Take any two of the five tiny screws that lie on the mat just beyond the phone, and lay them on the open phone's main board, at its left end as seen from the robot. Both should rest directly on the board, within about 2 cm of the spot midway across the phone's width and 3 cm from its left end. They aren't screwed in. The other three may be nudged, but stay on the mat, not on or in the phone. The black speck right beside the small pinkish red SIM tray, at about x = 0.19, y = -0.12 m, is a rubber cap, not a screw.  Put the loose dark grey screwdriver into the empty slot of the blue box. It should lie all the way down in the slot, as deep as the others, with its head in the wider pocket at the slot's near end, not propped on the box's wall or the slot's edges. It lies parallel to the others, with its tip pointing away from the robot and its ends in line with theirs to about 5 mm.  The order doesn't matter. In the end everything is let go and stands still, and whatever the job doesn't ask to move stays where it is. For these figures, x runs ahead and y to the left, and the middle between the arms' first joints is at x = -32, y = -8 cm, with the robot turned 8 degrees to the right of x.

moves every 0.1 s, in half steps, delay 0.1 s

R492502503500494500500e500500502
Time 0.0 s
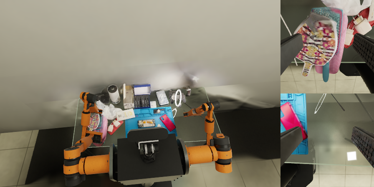C558 R596814390496596527600502508072e622796330 L400812390502600500600498507073e397784337

R465510513502478498500e500500502
R432516524506458499500e499498506
R399526525508440499500e499498510
R372536519508428499500e499496514
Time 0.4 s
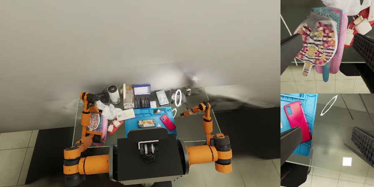C558 R588815393492596528597501525072e622796331 L400812390502600500600498507073e397784337

R351544505508418501500e500494518
R341552486508414505500e502494518
R340562466505416507500e504492520
R350568447503420508500e504490522
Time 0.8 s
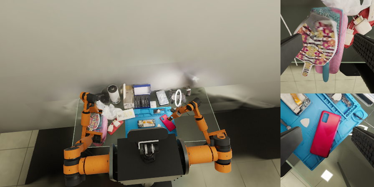C558 R553825393472593522558498582072e622795335 L400812390502600500600498507073e397784337

R365570432501426512500e506490521
R388570428501436512500e508490519
R412568428499446512500e508490519
R434564434497456510500e509490517
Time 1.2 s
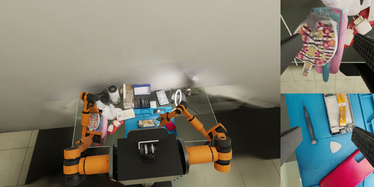C558 R527838381457590506512499599072e624793339 L400812390502600500600498507073e397784337

R455554446497468508500e507492513
R473540462499478506500e507494509
R486526477500488504500e506496505
R497514490e502498500
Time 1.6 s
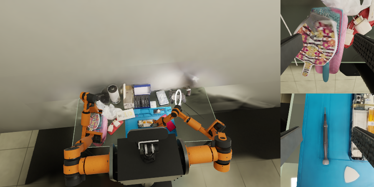C558 R516849370451587493485499599072e625790342 L400812390502600500600498507073e397784337

R500506496
R500504496
R501506494
R500506496
R500502498
